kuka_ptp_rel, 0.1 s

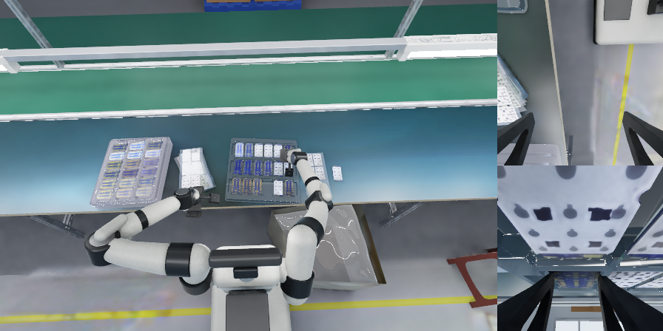R joints -43 22 -39 -53 -113 -35 -19, 633 -238 23, 58 -5 -81, 8 100 -1, 43. L joints -76 77 -89 -133 6 43 -55, 300 215 153, -1 -2 -100, -100 1 1, 89. Camera -114 -9 1264, 48 -1 -87, -3 -100 -1

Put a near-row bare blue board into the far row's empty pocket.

R: PTP_REL {A1 -0.16, A2 -0.11, A3 -0.20, A4 0.06, A5 -0.44, A6 -0.13, A7 0.01}
R: GRIP(38.9)
